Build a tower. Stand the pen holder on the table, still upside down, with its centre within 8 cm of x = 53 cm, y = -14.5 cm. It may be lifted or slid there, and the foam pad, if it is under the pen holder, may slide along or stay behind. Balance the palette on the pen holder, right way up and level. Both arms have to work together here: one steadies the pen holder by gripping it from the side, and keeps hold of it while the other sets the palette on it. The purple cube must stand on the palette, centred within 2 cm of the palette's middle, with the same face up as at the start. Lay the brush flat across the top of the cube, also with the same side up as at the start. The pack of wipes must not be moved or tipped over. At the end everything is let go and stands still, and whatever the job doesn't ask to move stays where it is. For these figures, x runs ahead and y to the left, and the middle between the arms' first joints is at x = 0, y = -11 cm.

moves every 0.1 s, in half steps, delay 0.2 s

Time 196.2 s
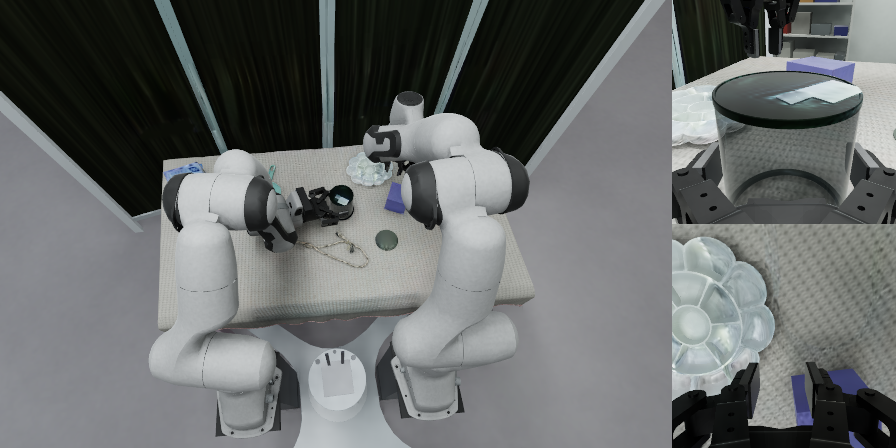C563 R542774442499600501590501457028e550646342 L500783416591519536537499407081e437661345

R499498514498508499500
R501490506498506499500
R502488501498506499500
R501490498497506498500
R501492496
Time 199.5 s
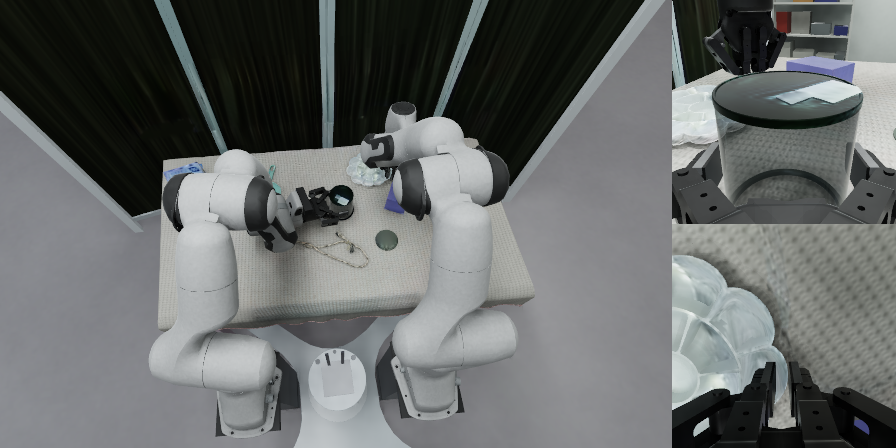C563 R542790446500600499588500453008e549658352 L500783416591519536537499407081e437661345

R500508503
R500496503
R502484501
R501458498
R498432496
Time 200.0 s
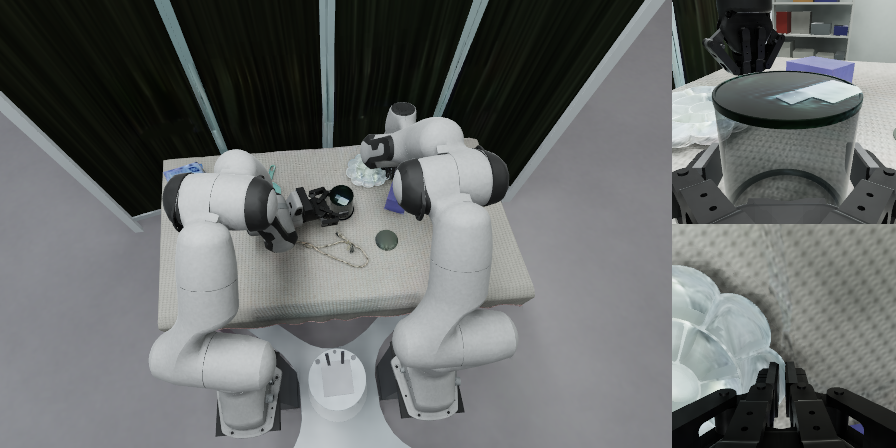C563 R542790447500600500588500453005e549657352 L500783416591519536536499407081e437661345

R496396489
R493366480
R483346460
R476336442
R460360407
R444386378
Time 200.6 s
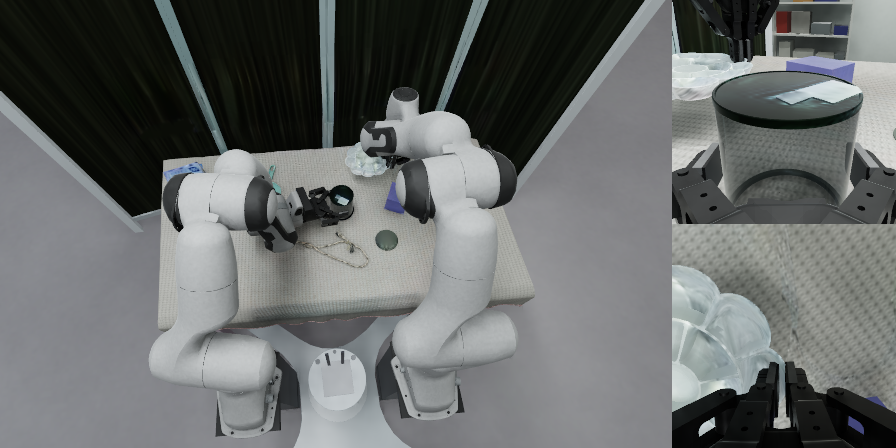C563 R540774449499600502588502453005e549651346 L500783416591519536537499407081e437661345

R432430351494500498496
R426464336494500498496
R426486332
R430494337
R442494354
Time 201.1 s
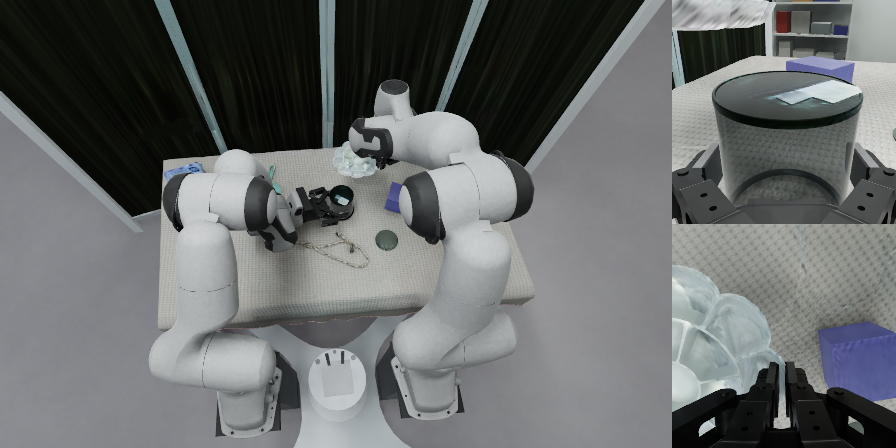C563 R528759433499600501588501453005e547639332 L500783416591519536537499407081e437661345

R452492368
R465488391
R475486411
R488484436
R500484457
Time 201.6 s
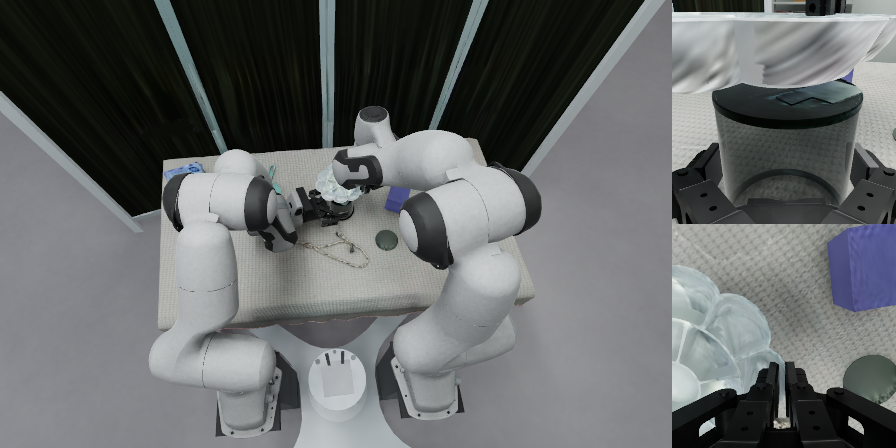C563 R515761413499600499589500454004e545633321 L500783416591519536537499407081e437661345

R507484470
R508486476
R508486479
R508488479
R507488480
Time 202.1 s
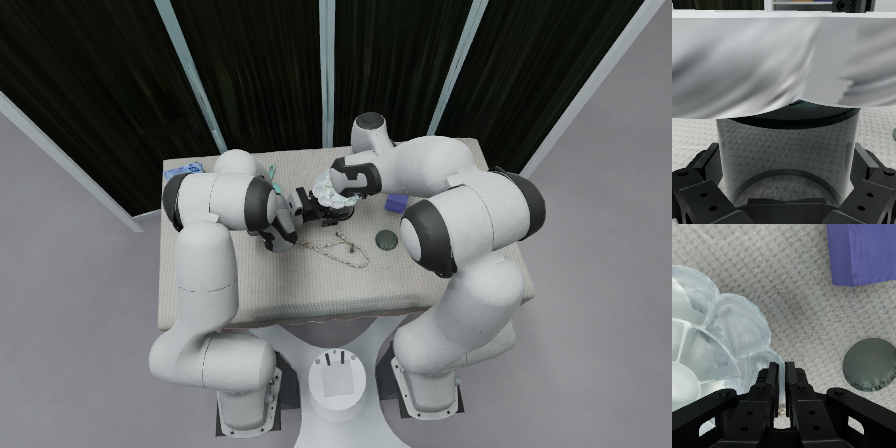C563 R514761409500600500589500454004e545631317 L500783416591519536537499407081e437661345

R505490486
R503494492
hold
hold
R498504503
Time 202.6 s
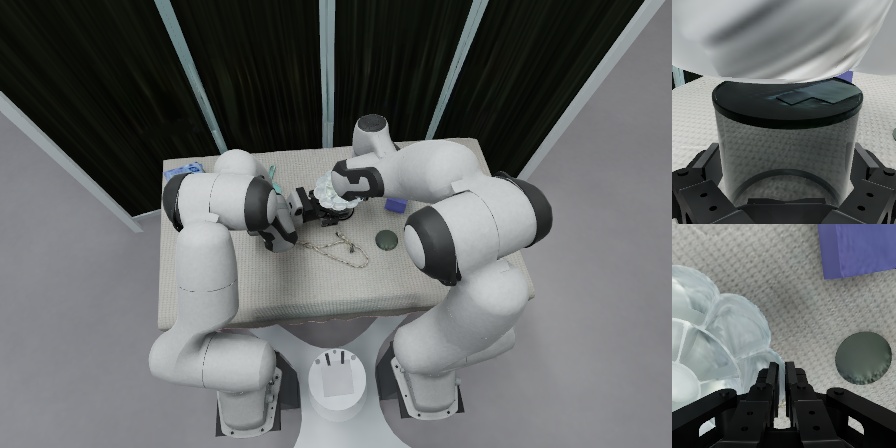C563 R515759406500600500588500453004e546630314 L500783416591519536537499407081e437661345

R498504503
R498504503
R498504503
R498504503
R498504503
R499504504
R499504504
R499502504
R499500504
R499500504
R499498504
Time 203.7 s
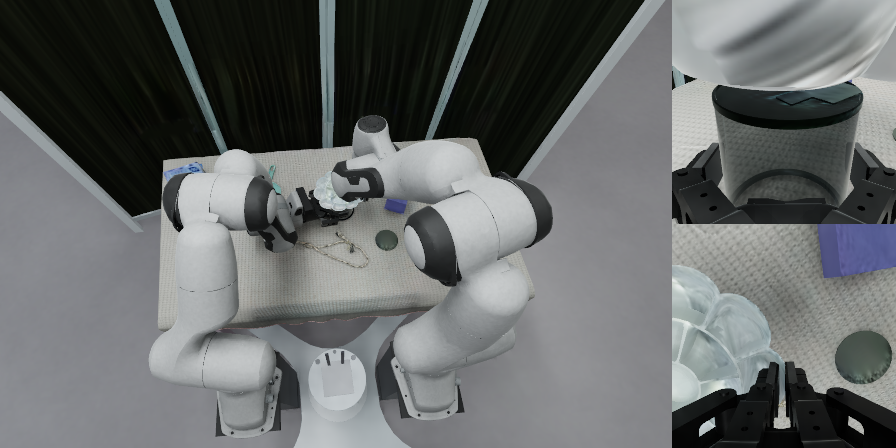C563 R515759405500600500588500453004e546630314 L500783416591519536537499407081e437661345

R499498504
R500506510
R500514513
R500524513
R500530513
R500530510
R500528507
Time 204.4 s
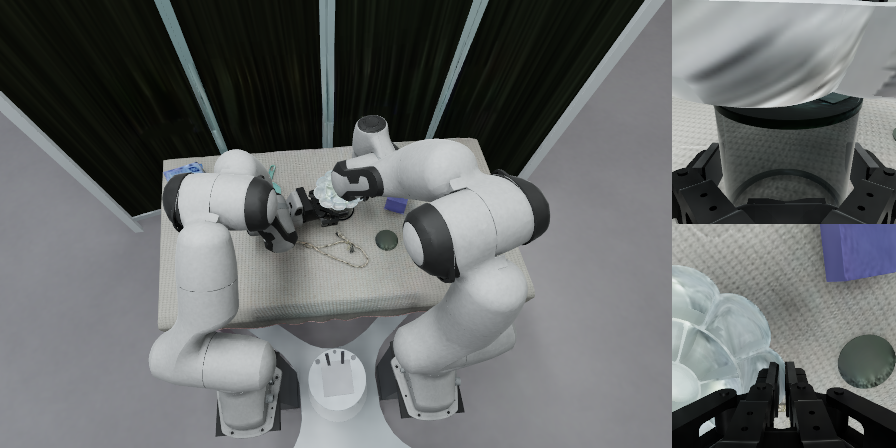C563 R515761407500600501588501453004e546630316 L500783416591519536537499407081e437661345

R501522506
R500518503
R500514503
R502510501
R502510501
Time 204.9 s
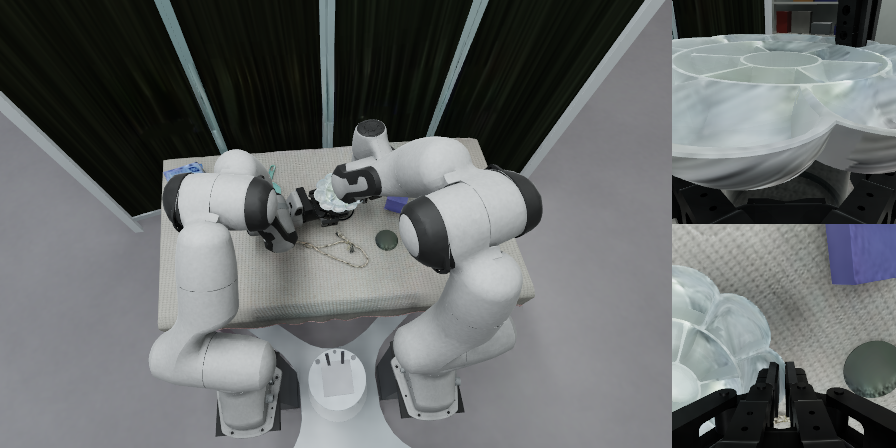C563 R515765408500600500588501453004e545632319 L500783416591519536537499407081e437661345

R502510501
R503508500500500500518
R503508500500500500518
R503508500500500500517
R503504500498500499507
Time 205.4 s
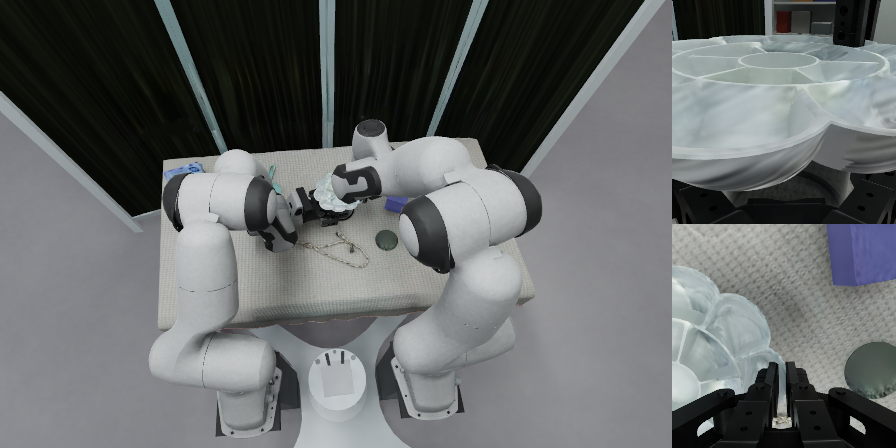C563 R514765408499600501588501453011e545632320 L500783416591519536537499407081e437661345

R503482500
R502460501
R506432502500498500505
R514410498498498499505
R533412500498496499515
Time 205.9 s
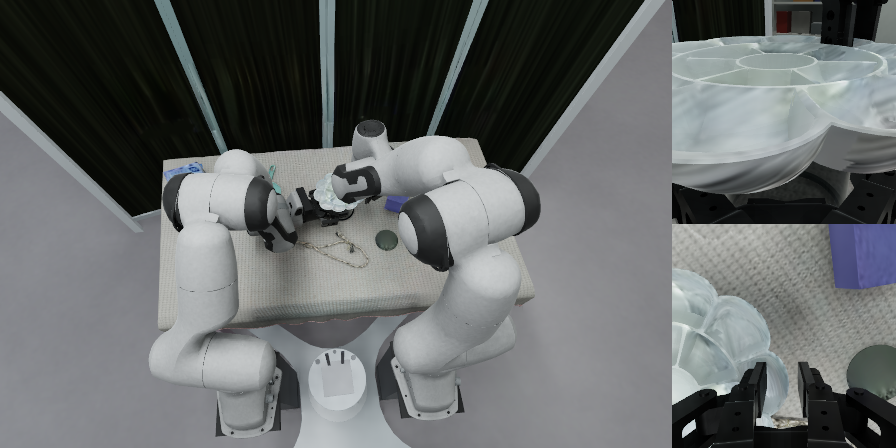C563 R514765409499600501588501453023e545632320 L500783416591519536537499407081e437661345

R548424503497492500510
R571472509497488500533
R586514515496484499525
R600548520494482501540
R602568527494480501537
